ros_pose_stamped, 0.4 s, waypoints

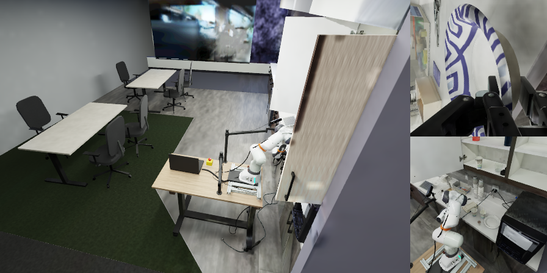R 375 502 55, 79 39 -47, -43 -21 -88, 25. Camera -116 -1711 1646, -20 82 -54, 97 24 0
pose: {position: {x: 0.3753, y: 0.5020, z: 0.0545}, orientation: {x: -0.729, y: 0.454, z: -0.271, w: 0.435}}
gripper: {position: 0.0251}

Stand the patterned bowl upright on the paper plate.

pose: {position: {x: 0.3824, y: 0.3591, z: 0.1209}, orientation: {x: -0.684, y: 0.516, z: -0.311, w: 0.411}}
gripper: {position: 0.0249}
